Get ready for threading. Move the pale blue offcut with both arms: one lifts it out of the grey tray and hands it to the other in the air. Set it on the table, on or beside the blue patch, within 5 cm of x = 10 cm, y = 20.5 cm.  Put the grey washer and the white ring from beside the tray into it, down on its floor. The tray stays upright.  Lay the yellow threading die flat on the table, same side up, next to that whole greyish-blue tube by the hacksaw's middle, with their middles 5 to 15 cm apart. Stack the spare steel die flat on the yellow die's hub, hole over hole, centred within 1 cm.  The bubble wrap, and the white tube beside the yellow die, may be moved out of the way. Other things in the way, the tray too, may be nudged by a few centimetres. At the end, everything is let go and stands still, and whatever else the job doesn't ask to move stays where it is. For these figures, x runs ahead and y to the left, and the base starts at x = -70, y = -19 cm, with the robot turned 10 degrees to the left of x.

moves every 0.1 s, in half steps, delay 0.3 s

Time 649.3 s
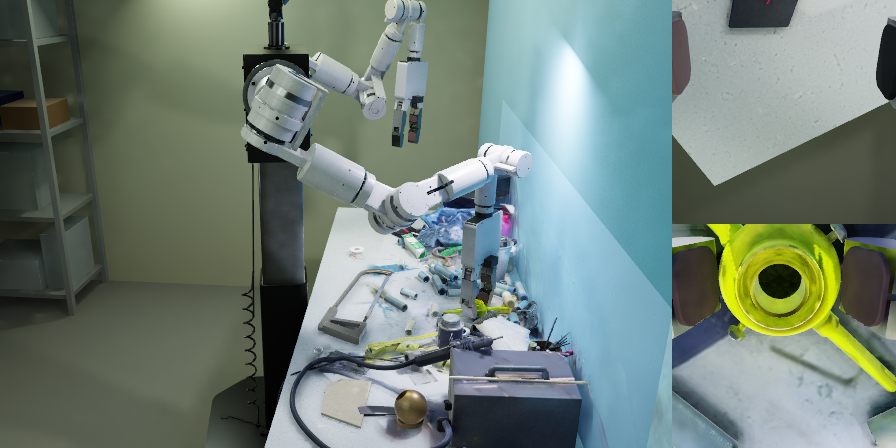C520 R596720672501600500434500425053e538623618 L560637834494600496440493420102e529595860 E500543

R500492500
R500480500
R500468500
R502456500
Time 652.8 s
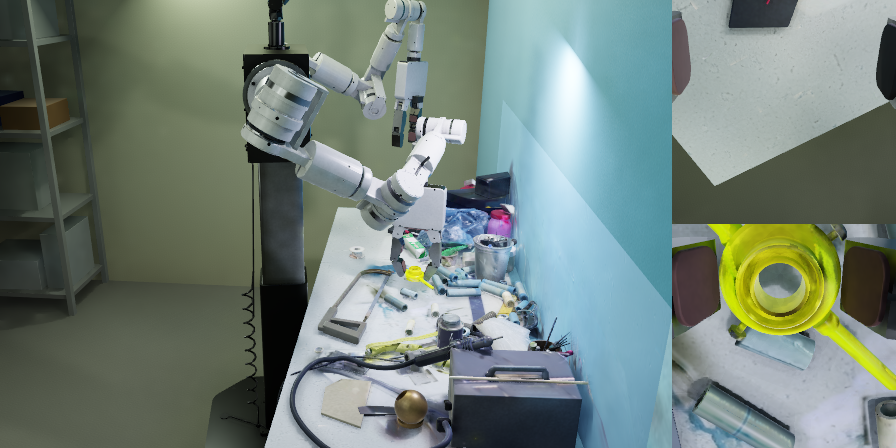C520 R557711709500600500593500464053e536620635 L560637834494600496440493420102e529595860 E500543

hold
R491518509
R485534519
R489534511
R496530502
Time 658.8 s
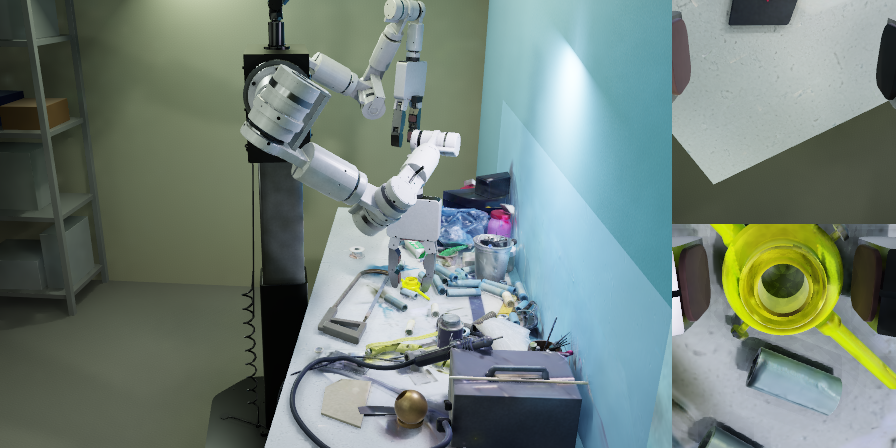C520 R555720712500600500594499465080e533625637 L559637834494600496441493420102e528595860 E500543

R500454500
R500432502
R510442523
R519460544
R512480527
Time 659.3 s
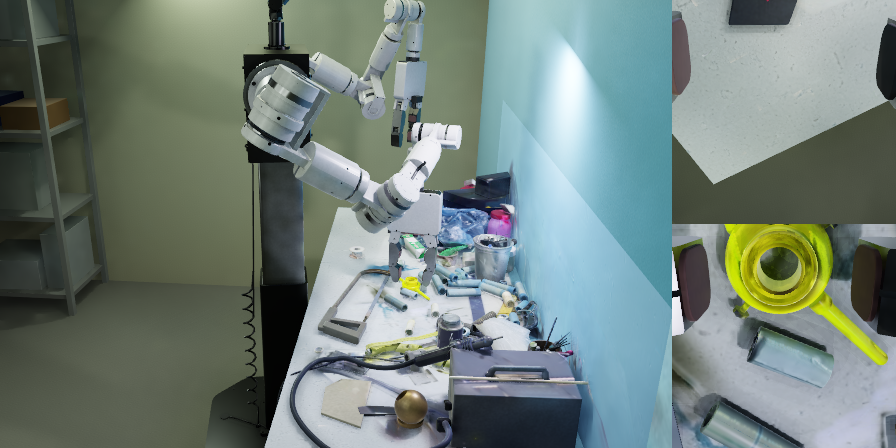C520 R555712711500600499593499464080e535622637 L559637834494600496441493420102e528595860 E500543

R501494508
hold
hold
hold
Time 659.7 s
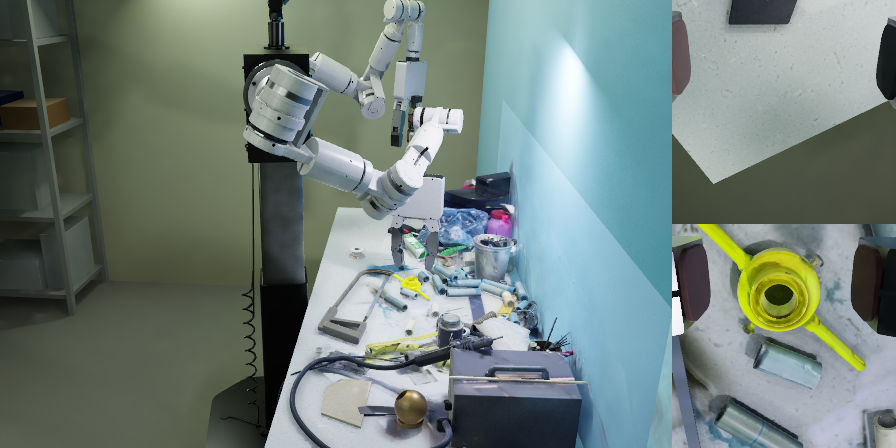C520 R557705718501600500594499465080e537616643 L559637834494600496441493420102e528595860 E500543

R508490479498502500500 L499510484496496502500
R515478459496502502500 L499518468492492501500
R530486428494504503496 L497534442486488505488e484518519
R538496401492504503500 L497548419481482507488e478528522
R541500387492504503500 L493558411479478508491
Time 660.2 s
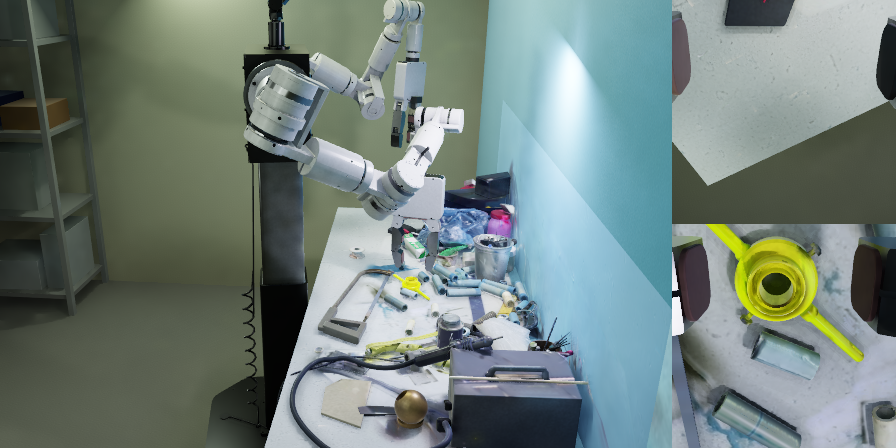C520 R557703715500600498593499464080e538616641 L559638833494600494443491418102e527596861 E500543

R544500385494506503500 L492562401475478508492
R544500385492506503495 L491564395475476508492
R544500385492506503495e503508440 L491564395475476508491
R544500385492506503500e499510442 L491564395475478508490
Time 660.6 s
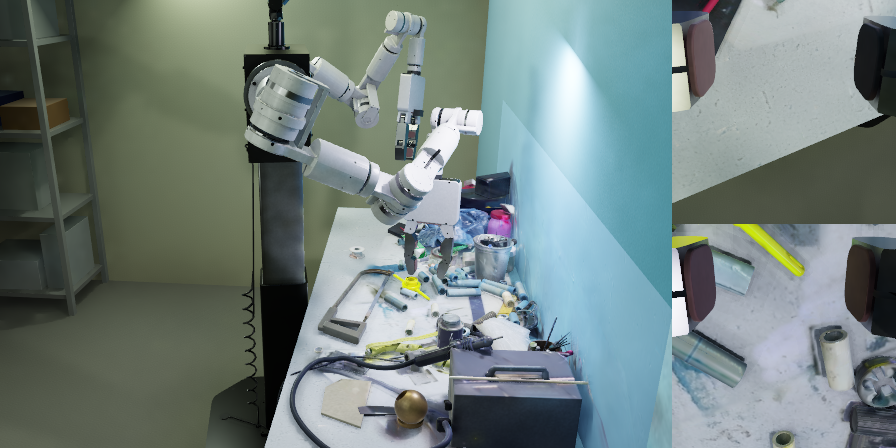C520 R565702694497600493593500462074e542616630 L558648814491597478456476413082e523605861 E500543

R540500387494506503500 L493564395475476508491
R542500385494506503493 L491564395473476510491
R542500383492506503493 L491564395473480514492
R524500434494504501500 L491536437486486503500
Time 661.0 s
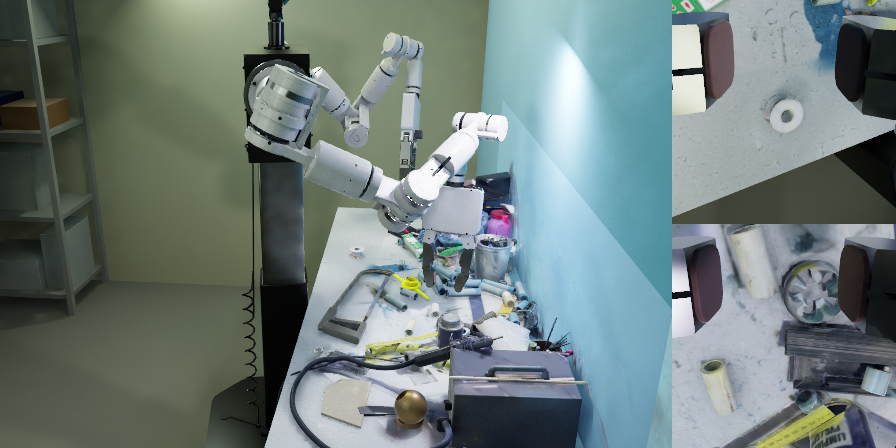C520 R574702670494599487591500459068e543616617 L557662791492591458474458413063e515622855 E500543

R521504438496504502500e494506479 L488532447490486501494e499524135
R532508410494504501500e493506467 L494544421484478501493e485514079
R517528439 L440542378472480518500e461502180
R500548474 L427538387474486520500e453500327
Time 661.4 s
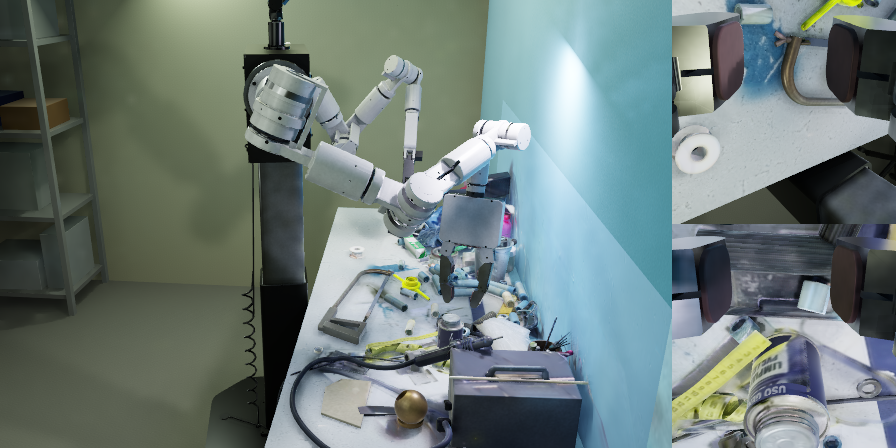C520 R581702649492598483590500456059e543614606 L559672776495584446487446417050e507636840 E500543

R497530490 L477510444487494507500
R498508498 L494504494
hold
hold
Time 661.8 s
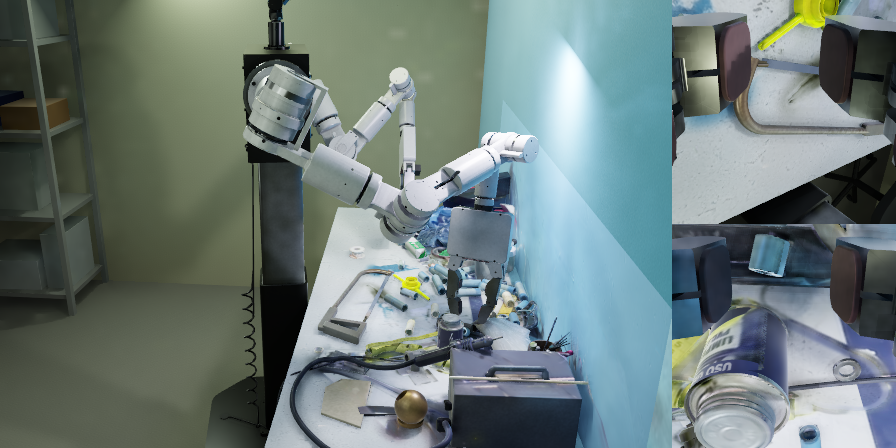C520 R583708638491598481589499454059e541617601 L555679760497576436497435424046e503639793 E500543

hold
R494500496500512500496
R490502493502526500500
R487504493502540500500
R485506489500548502500
R487508491500538502495
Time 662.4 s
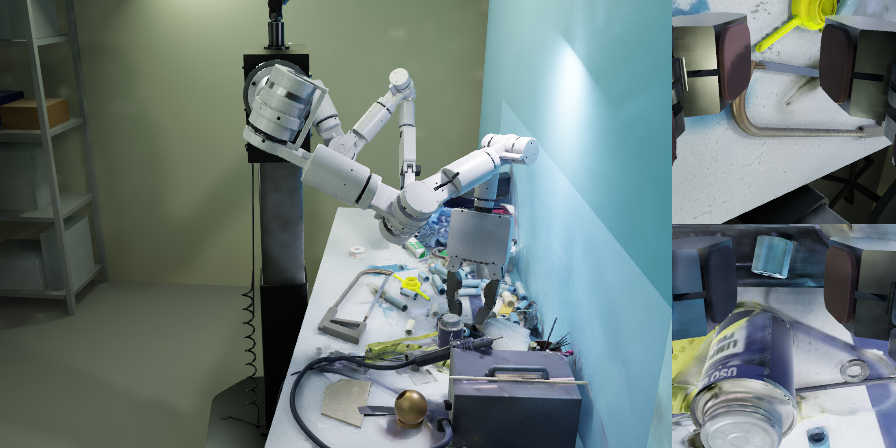C520 R583708638490598482586499449054e540618601 L555679760497576435497435424046e502639793 E500543

R489510493500528500495
R491522493500514500500e484524501
R492534493e482528503
R492522497
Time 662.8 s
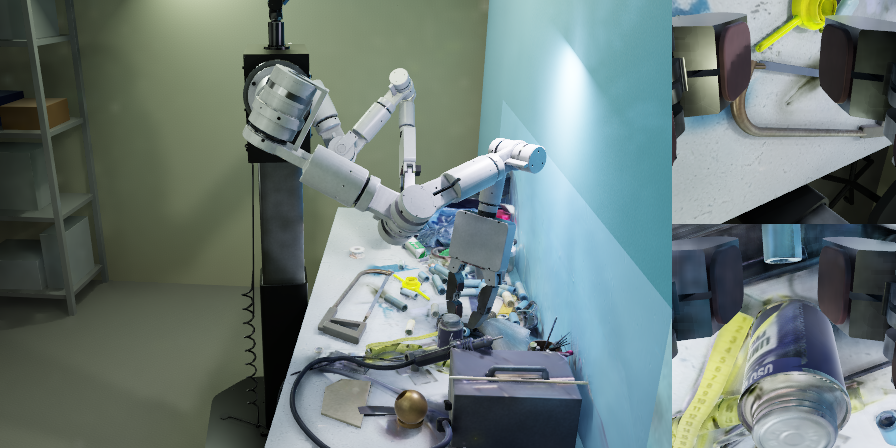C520 R580710636484598486566500425047e539620600 L555679760497576435497435424046e502639793 E500543

R496506502
hold
hold
hold
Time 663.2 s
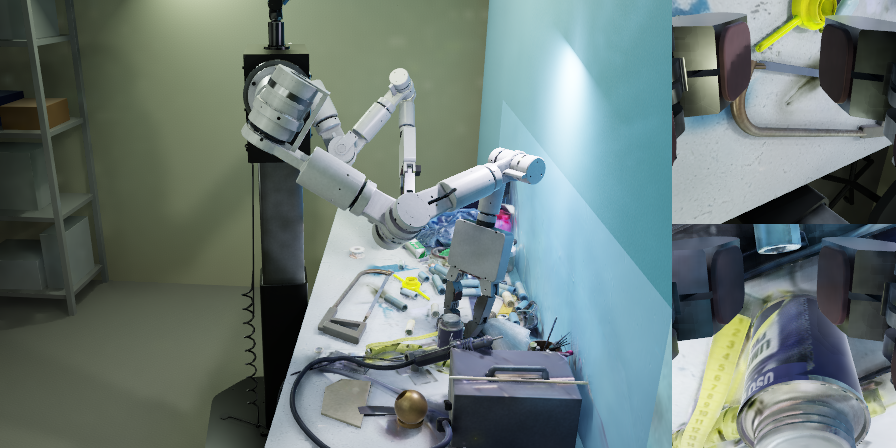C520 R578715634483598486562500422047e536623599 L555679760497576435497435424046e502639793 E500543

hold
R498510500500500500493
R496518500500500500493
R496518500500500500486
R496516498500500500487
R498508498
hold
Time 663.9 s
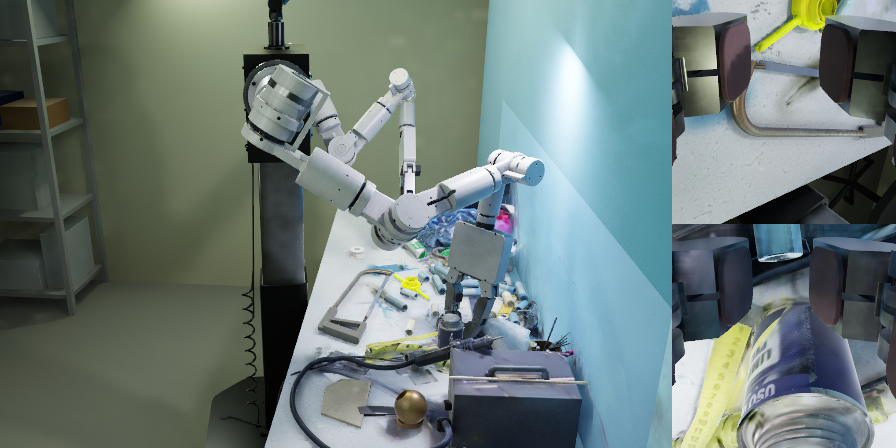C520 R578716634484598487562500422032e536624599 L555679760497576435497435424046e502639793 E500543

hold
hold
hold
hold
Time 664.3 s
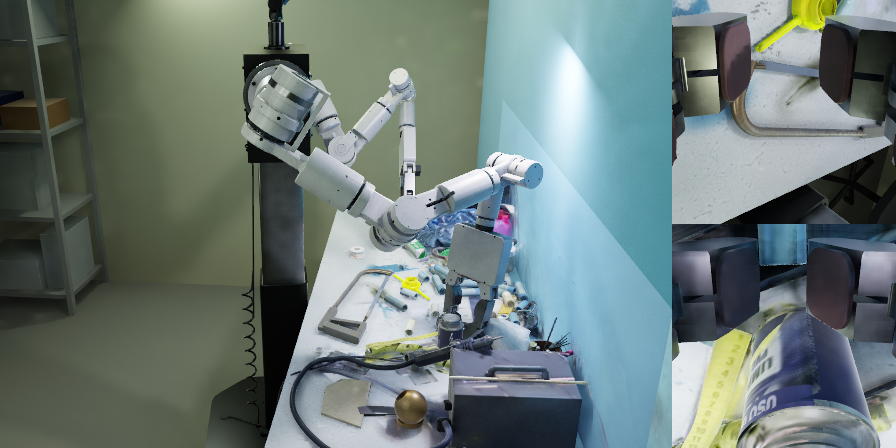C520 R578718634484598487563500422024e535625599 L555679760497576435497435424046e502639793 E500543

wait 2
R502484502
R504468504
R504456502
R504448500
R504470502
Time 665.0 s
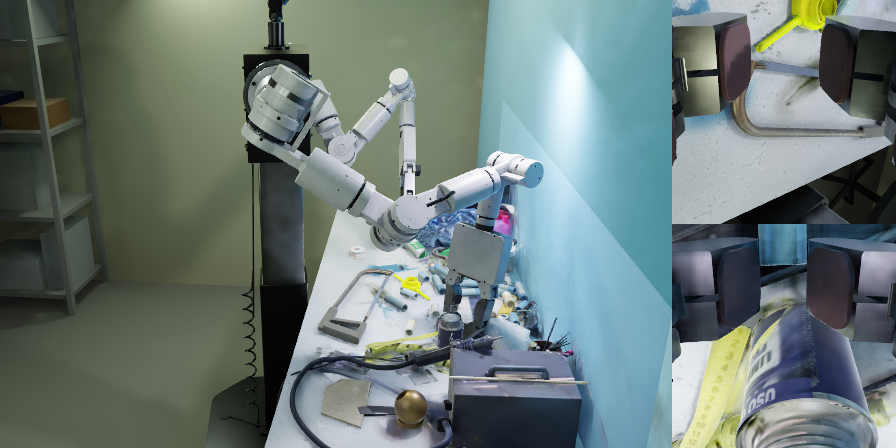C520 R578716633483598486563500422024e536624599 L555679760497576435497435424046e502639793 E500543

R502492502
hold
hold
R495484514508506501500 L506504478492498501500
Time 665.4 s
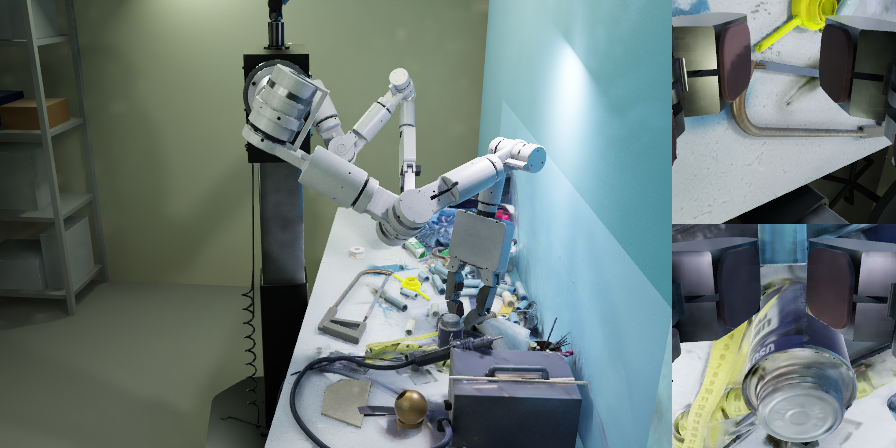C520 R579708634484598486563499422024e538621599 L555679760497576435497435424046e502640793 E500543

R492468529516512503500 L512508455484496501500
R486450551528518504500 L518514423472492504506e459532513
R479434569538522505500 L524520398461490505506e447540512
R476448576544526508500 L523526391459490507506
R473468582548530508500 L524526384457488507508
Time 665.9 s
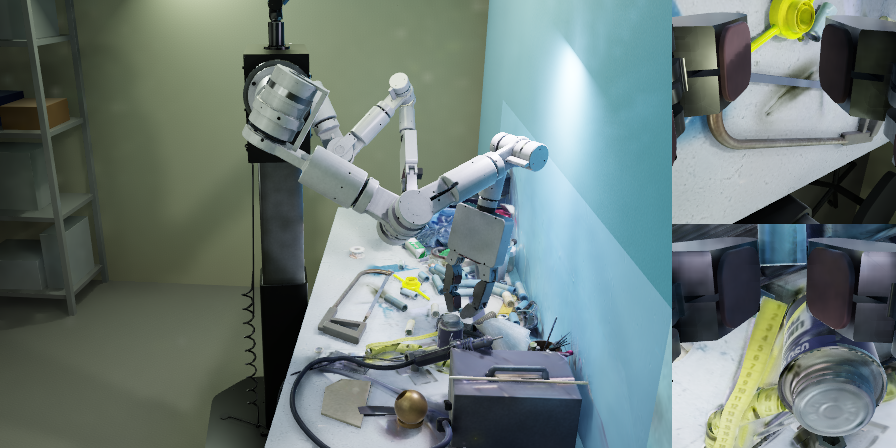C520 R577704640482598496558508419024e537622597 L558679752499570428499428430048e499642793 E500543

R469484584547532508500 L522524385461490505505e446530503
R469496584547530508500 L519524395467492505505e455526512
R467500585547530510500 L507528420484496503500
R465500585549532510500 L499526440
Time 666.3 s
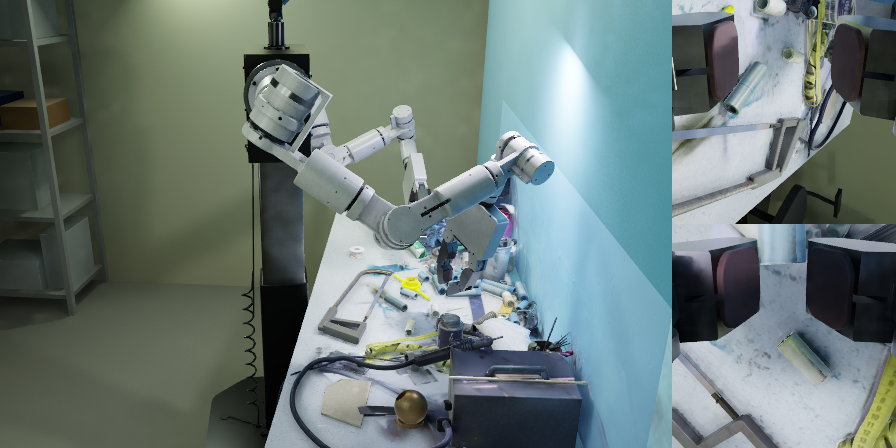C520 R571694659479592533540539417024e529629591 L565683728505544410507410457059e488648793 E500543

R463500585549532510500 L499510466e488512519
R460502587549530510500 L499500492e491516539
R463500587547530510500 L496506502
R463500585547530512500 L498504502
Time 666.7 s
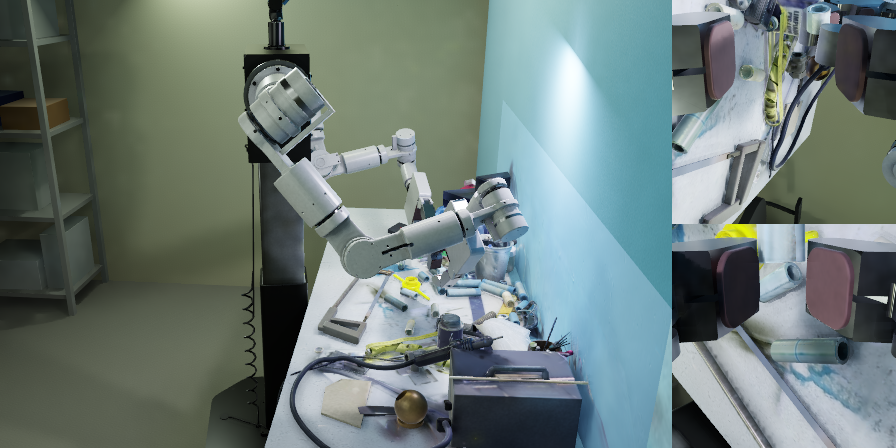C520 R565693677487572568517570430024e507646588 L567688712507534406509406467061e482651793 E500543

R471500566535522509500 Le497512540
R476502548526516506500 Le494516552
R488500525514508503500 L496506504
R491502507
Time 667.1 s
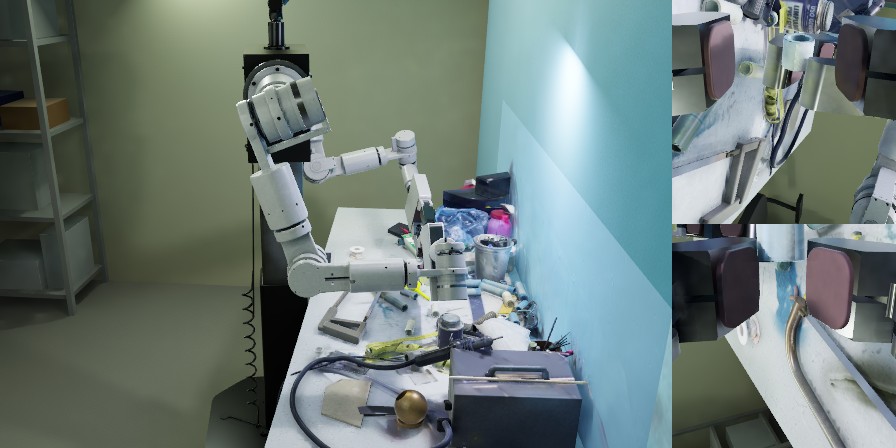C520 R558693696501543590500590457024e479658596 L567688711506534406509406467061e481653797 E500543

L500496498
hold
hold
hold
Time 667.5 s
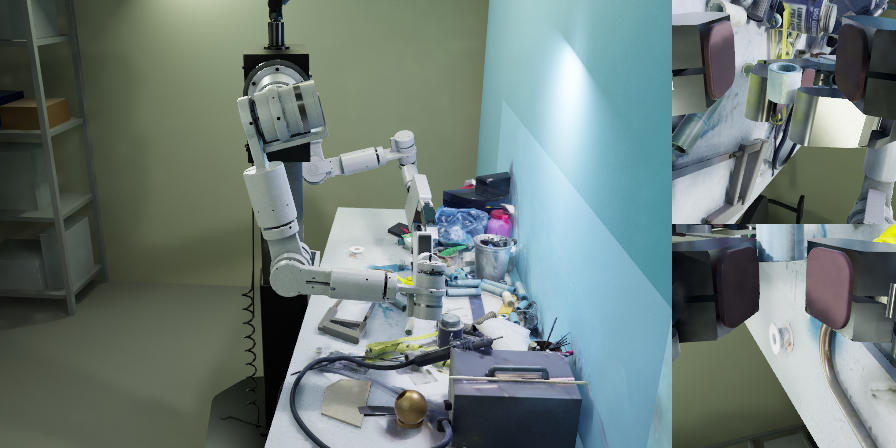C520 R555693701505535594496594465024e470661601 L566689711506534406509406466061e480654802 E500543

hold
hold
hold
hold
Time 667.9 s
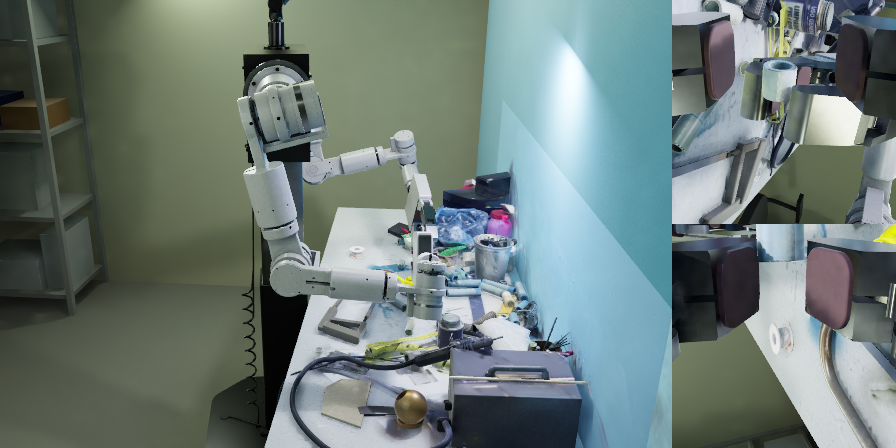C520 R555693701505535594496594465024e470661601 L566689711506534406509406466061e480655803 E500543

L493506485500500500494
L486510473500500500494
L490510469e490510525
L498508470e497510540
L495512490
L496504498
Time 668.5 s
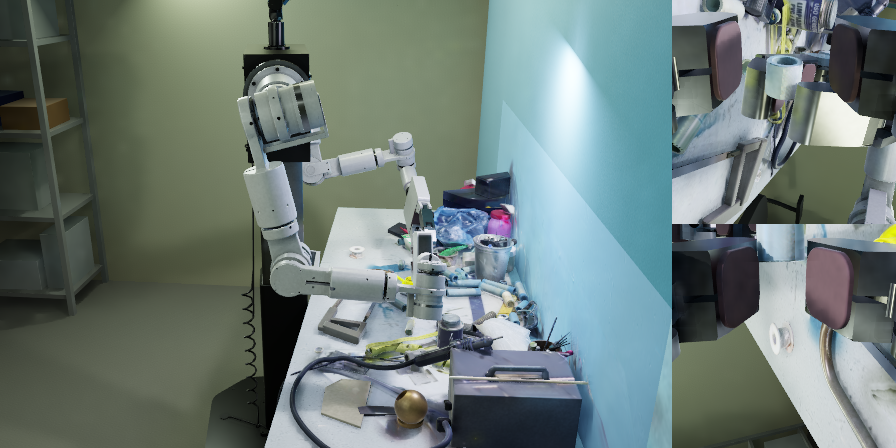C520 R555693701505535594496594465024e470661601 L565690707506534406509406467055e478655802 E500543

hold
hold
hold
L498502496
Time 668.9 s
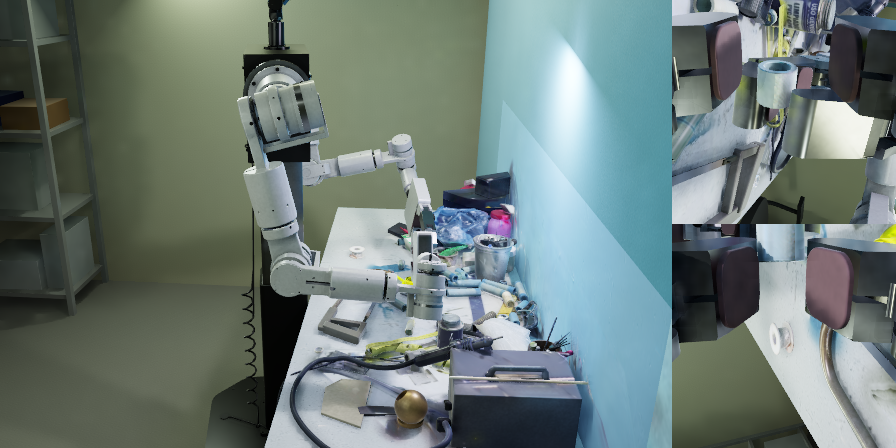C520 R555693701505535594496594465024e470661601 L565690705506534406508406467055e477656807 E500543

L497506492
L497508490e501506536
L499506488e502506548
L494510496
L496504500
hold
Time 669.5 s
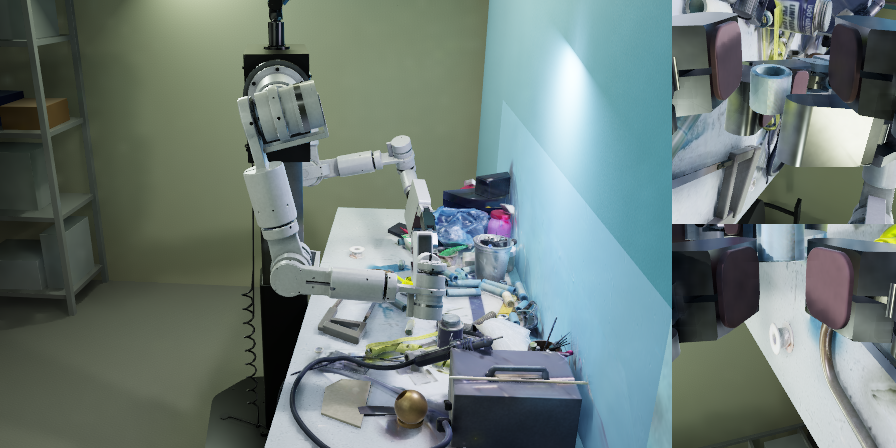C520 R555693701505535594496594465024e470661601 L565691703506533406509406467055e477657809 E500543

hold
L498500498
L496502496
L498502496e504500520
Le504500520
L498504502
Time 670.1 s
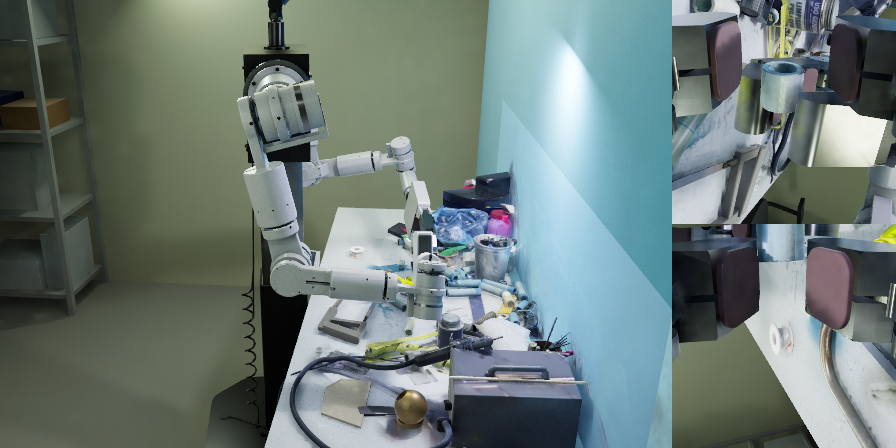C520 R555693701505535594496594465024e470661601 L564692702506534406509406467055e477657812 E500543

hold
hold
L500500500500500500470
L500500500500500500470
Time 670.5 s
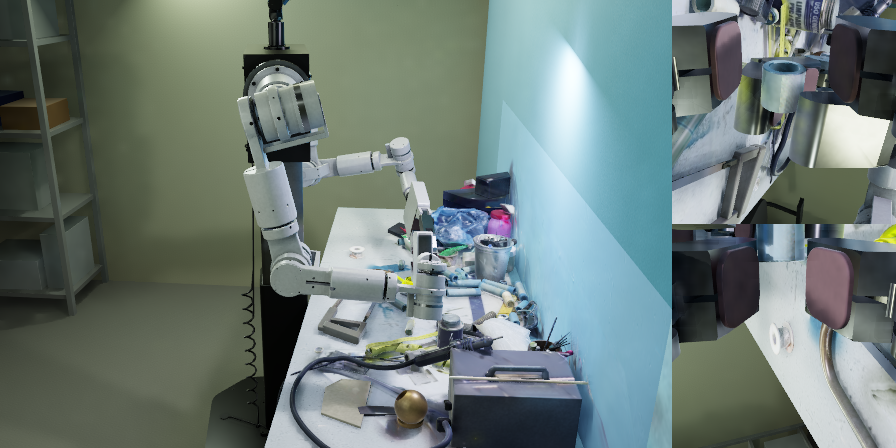C520 R555693701505535594496594465024e470661601 L564692702506534406509406467055e477658814 E500543

hold
hold
hold
hold
hold
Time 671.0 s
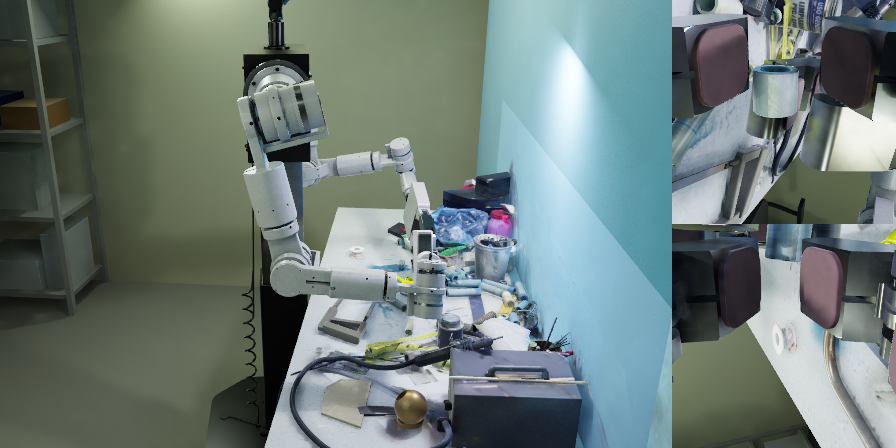C520 R556691702505534594497594466024e470661601 L564693702506534406509406466025e477658814 E500543

hold
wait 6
R502500500500500500518
R502500500500500500518
hold
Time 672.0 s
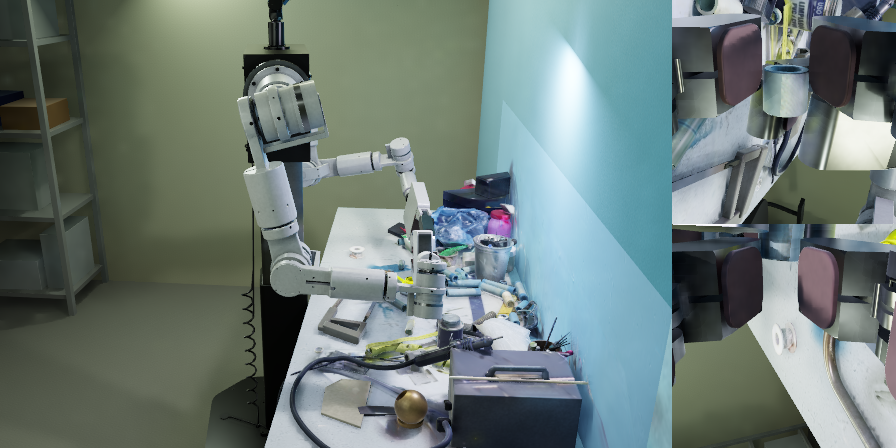C520 R556691702505534594497594466024e470661601 L564693702506534406509406466024e477658814 E500543

hold
hold
hold
R495494484
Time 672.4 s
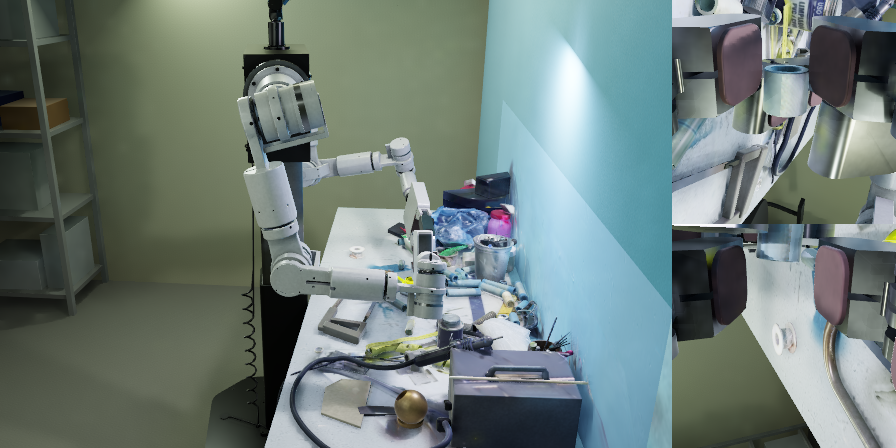C520 R556692702505534594497594466042e470661601 L564693702506534406509406466024e477658814 E500543

R491486467
R496480450 Le506500527
R499476438498502500500 Le507500533
R510490445485516511506 L496498528
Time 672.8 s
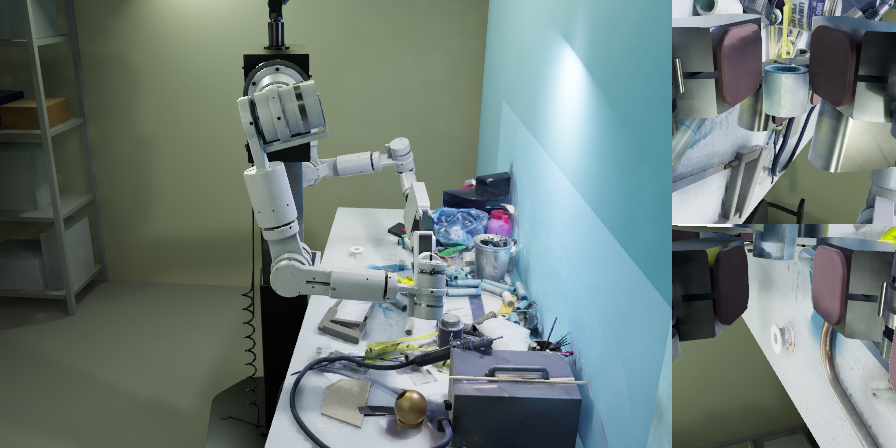C520 R555691699505535594497594466041e470660600 L564693702506534406509406466024e477658815 E500543

R517504457474530522506 L498486548
R519510457470536526505 L503496558522504500500
R524514454468538528506 L503510562542508497500
R528512454466538525506 L502512570553512494500
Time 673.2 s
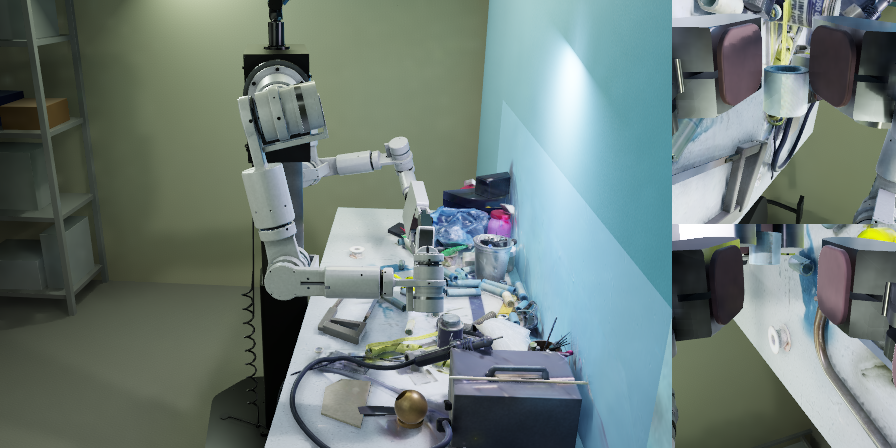C520 R557688688511542590486590460046e467659594 L563692705506534406509406467024e478657819 E500543

R528512454466536525507 L502516576561512493500
R528510456466536525505 L506514577561514491500
R532508456466538525507 L502514574561514493500
R536506457468538528506 L502518576561514495500
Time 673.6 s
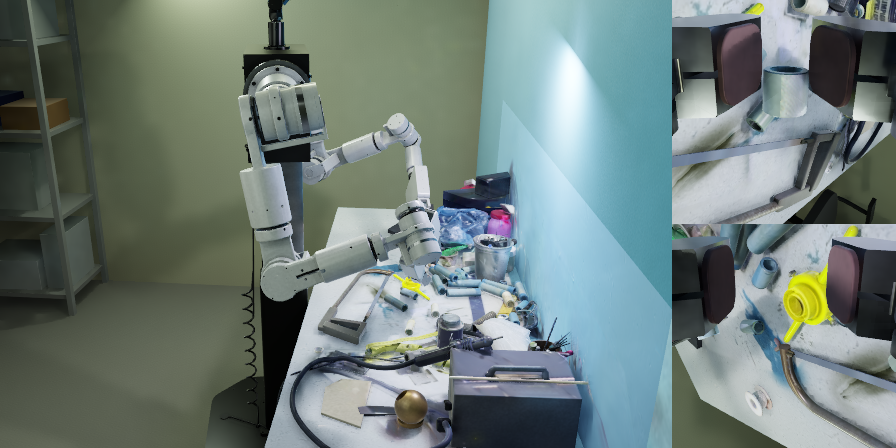C520 R562692677523567571453571448054e468658590 L564695721501564423506423437024e489653826 E500543

R535506459468536528506e639464523 L502518574561516495500
R535506461468536526505e638452529 L503532566561514495500
R536508457466536525507 L502544554557514494500
R533510462466538527505 L500556528541510495500
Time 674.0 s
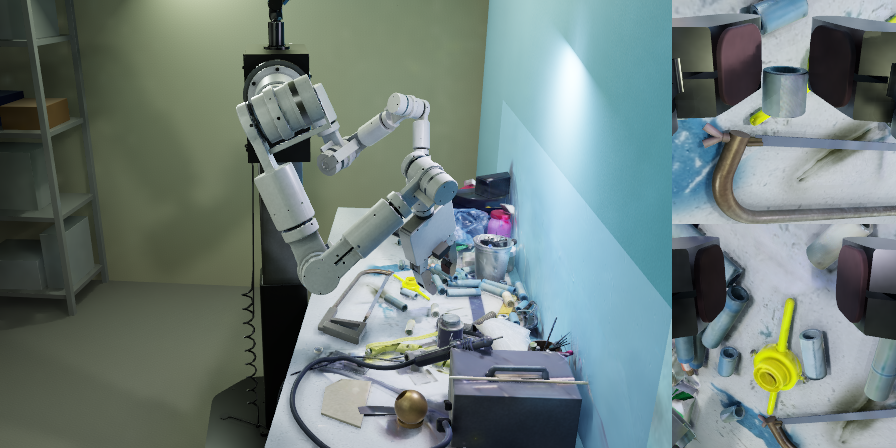C520 R568695666523587543424544452064e491654593 L564699740498592461496461408024e508641823 E500543

R531514466468538528506e611430545 L498564504526506498500
R519522485474530524500e582440528 L494540500512504499500
R509532493476524518500 L494514500
R502544500487512509500 L498510502
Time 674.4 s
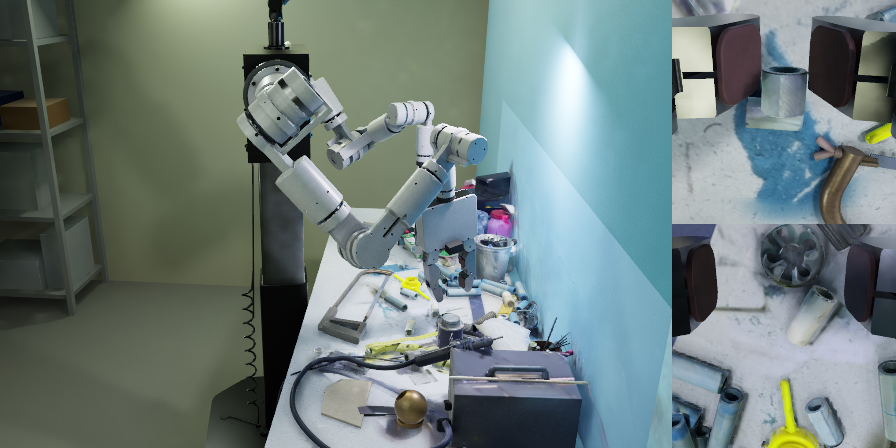C520 R574698656511599513405514472073e516644602 L565709750500600497488497401024e518631813 E500543

R500552504e498498478 L498510500
R496532500e498496472 L498510502
R499508490 L500506502e494504497
Le495504494
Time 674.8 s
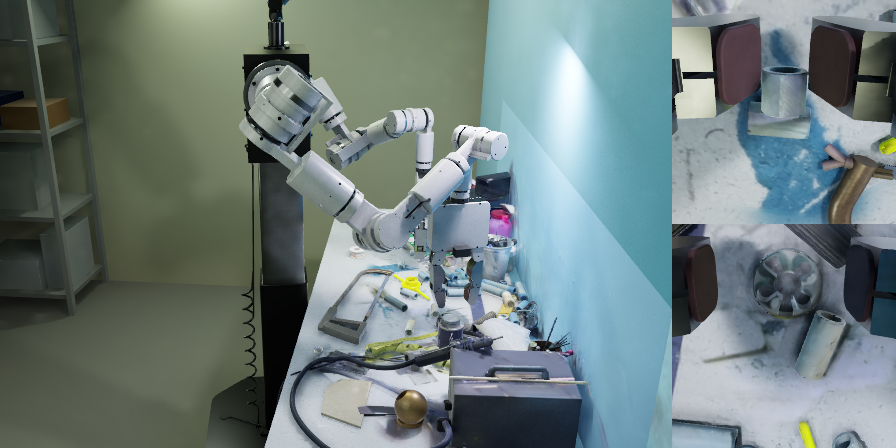C520 R576706657501600500401501484073e527637608 L564711750500600500487500401024e518631810 E500543

L498502498
hold
hold
hold
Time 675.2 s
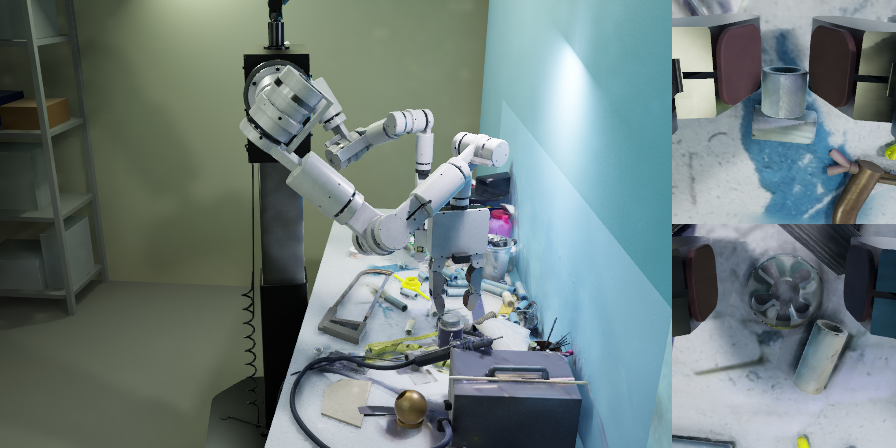C520 R576709656501600499401501484073e526636605 L565712750500600500488500401024e518632811 E500543

L492514499
L482528496
L486528499
L494522501
L498518502
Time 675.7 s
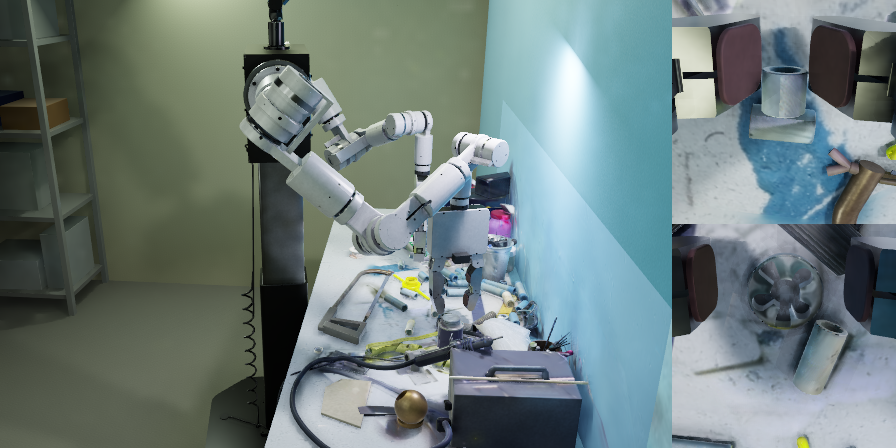C520 R576709656501600499401501484073e526636605 L563714750500600500488500401024e517633811 E500543

L498518500e485514489
L498510500e487510489
L496504498
hold
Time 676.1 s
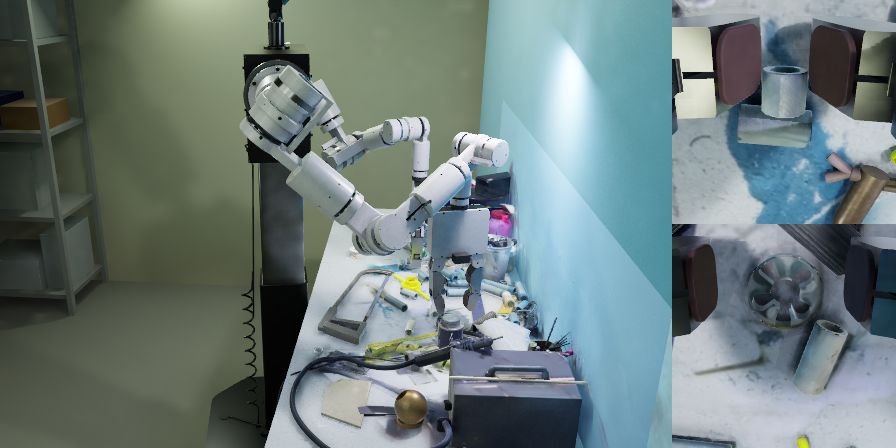C520 R576709656501600499401501484073e526636605 L562718750500600500488500401024e515635811 E500543

hold
L500502500
L500506500
L500504500500500502510
L500500500500500500510
L500500500500500500507
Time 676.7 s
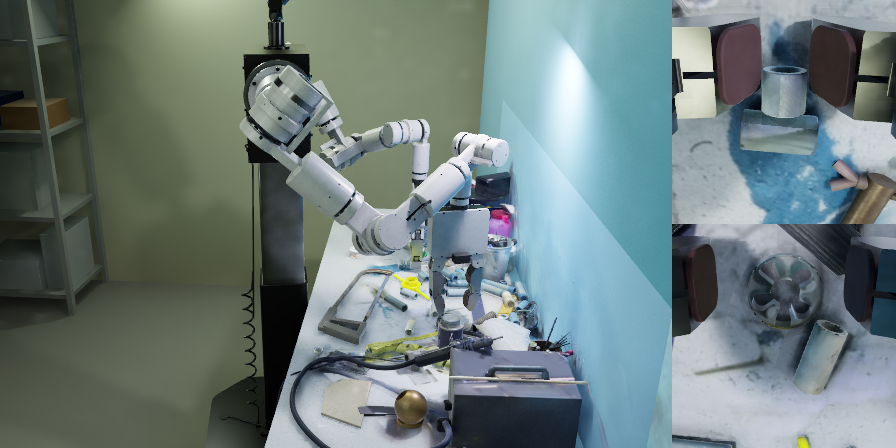C520 R576709656501600499401501484073e526636605 L562720750500600500488500401024e513636810 E500543

L500500500500500500508
Le493506491
Le493506491
L498476498
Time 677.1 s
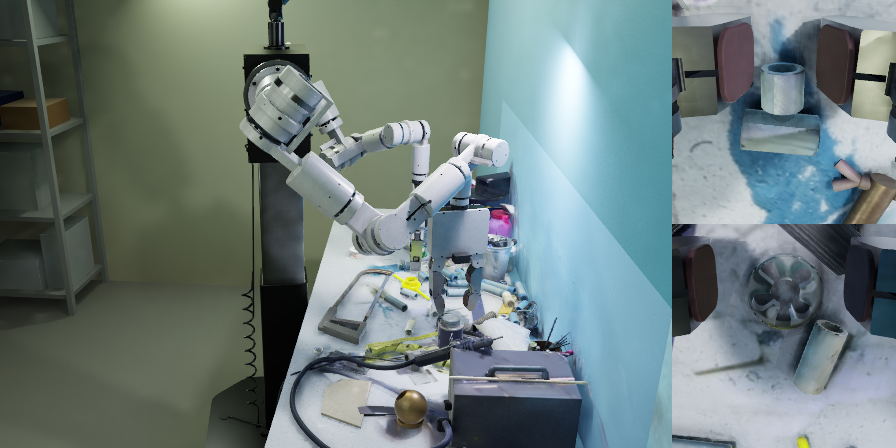C520 R576709656501600499401501484073e526636605 L562720750500600500488500401038e513636810 E500543

L500452500
L503424514
L503404532
L505408561
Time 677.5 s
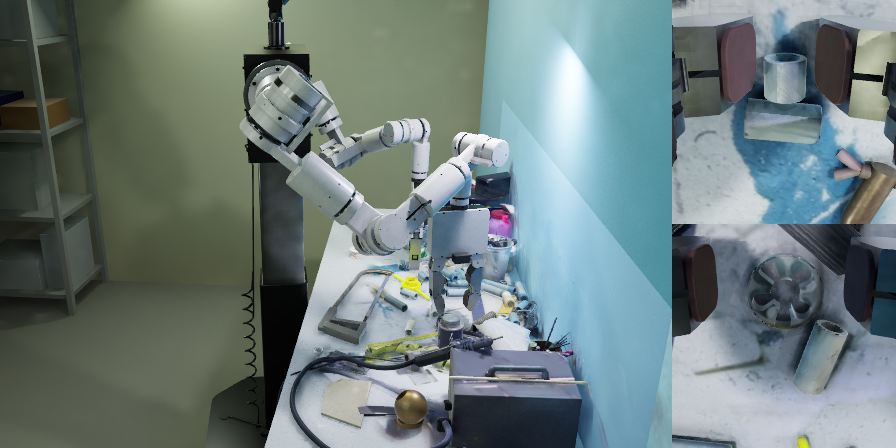C520 R576709656501600499401501484073e526636605 L561717750499600500487500401038e513636809 E500543

L505418587
L505426591e519482556
L505430585e520478556
L507446567
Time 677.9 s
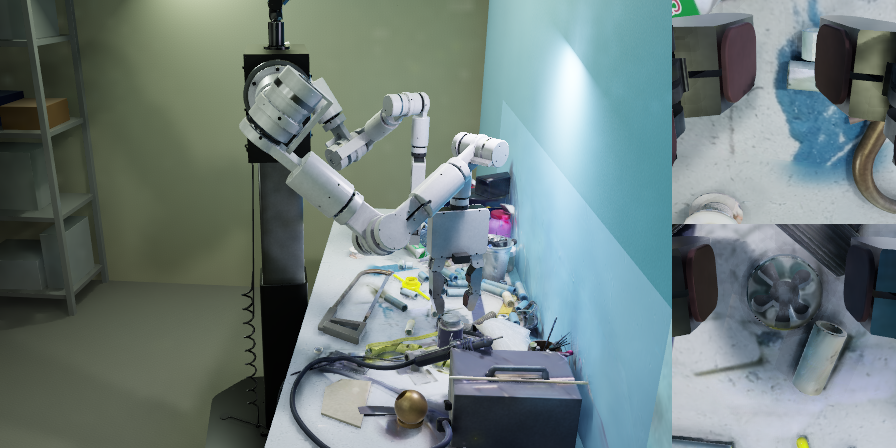C520 R576709655501600499401501484073e526636605 L561698759499600500487500401038e518632812 E500543

L504464546
L502484524
L502496504
hold
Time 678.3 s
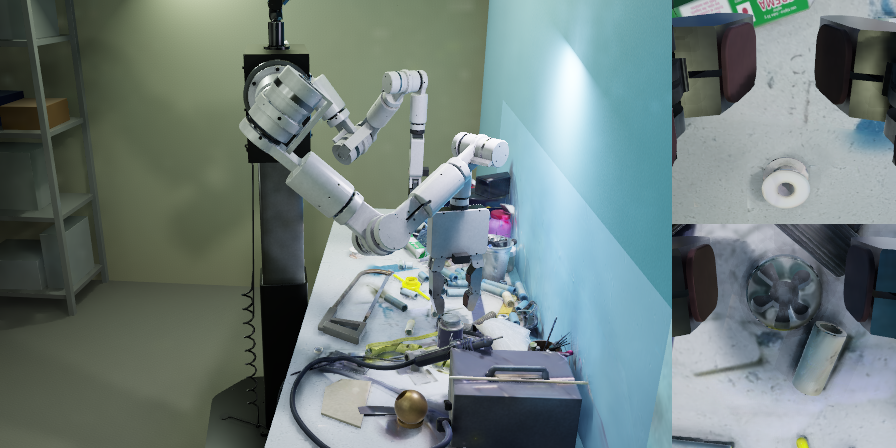C520 R576709655501600499401501484073e526636605 L561685776499600500487500401038e521628821 E500543

hold
R486504519500500500510
R475506538500500500510
R479522532e500498498
R488536519500500502505e499498484
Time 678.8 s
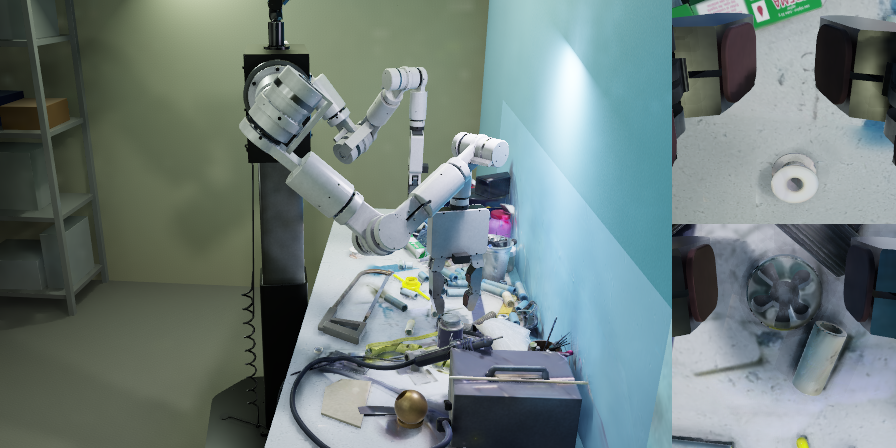C520 R576709656501600499401501485077e526636605 L562684778499600500488500401038e521628823 E500543

R494522500
R498504500
hold
hold
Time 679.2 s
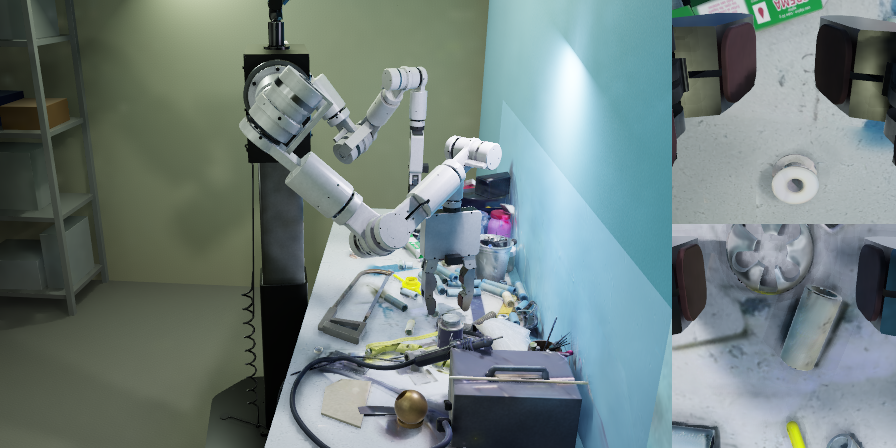C520 R572713662501600499401501484084e526637606 L562684778500600500488500401038e521628823 E500543

hold
R497508494
R493518489
R495524492
R496524498e496498478
R498518500e502494478
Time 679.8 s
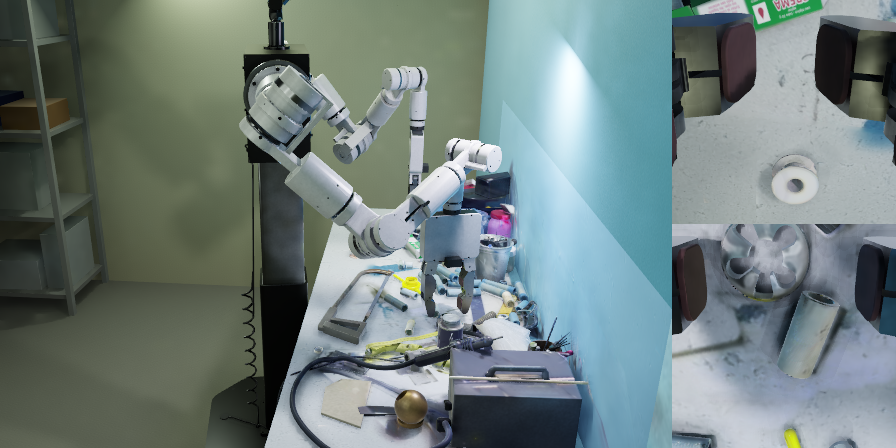C520 R572715661500600499401500484085e526637605 L562684778500600500488500401038e521628823 E500543

R500514494
R500508498
hold
hold
